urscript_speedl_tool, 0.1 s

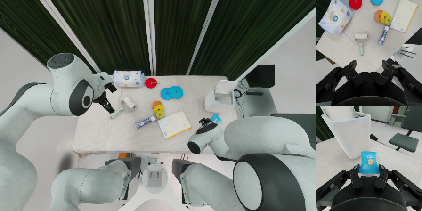R 368 822 187, 60 62 50, 65 -1 -76, 64. L -264 590 235, 1 100 -1, 65 -1 -76, 85. Camera 889, 0 93 36, 100 0 0

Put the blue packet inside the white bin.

speedl(in_tool([0.063, 0.026, -0.041, -0.42, -0.19, -0.28]), a=5) # right
rq_move(63) # right
speedl(in_tool([0.000, 0.000, 0.000, 0.00, 0.00, 0.00]), a=5) # left
rq_move(0) # left
